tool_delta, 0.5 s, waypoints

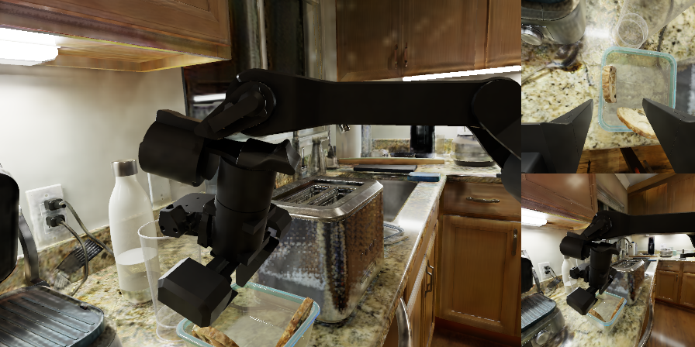R -54 220 375, -22 93 30, 49 -17 86, 58. Camera 355, -1 19 98, 100 6 0

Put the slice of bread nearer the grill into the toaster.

R499502553499500503501
